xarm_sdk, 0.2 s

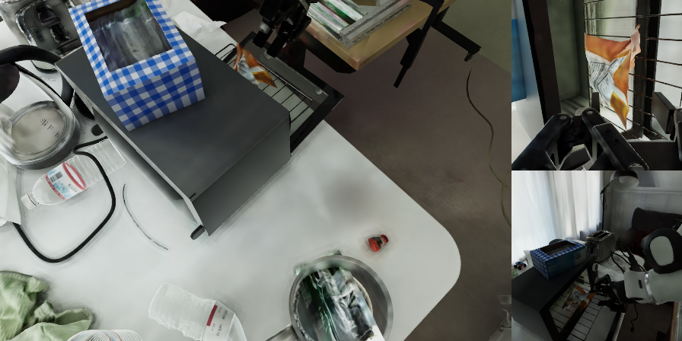R 374 274 160, 80 10 -59, -59 -3 -81, 54. Camera 685 651 610, -26 -36 -89, -79 62 -2
arm.set_servo_cartesian([374.3, 274.4, 159.7, -126.2, 1.8, -84.2])
arm.set_gripper_position(524)

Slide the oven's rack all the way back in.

arm.set_servo_cartesian([369.4, 267.5, 166.3, -124.4, 1.5, -84.7])
arm.set_gripper_position(529)
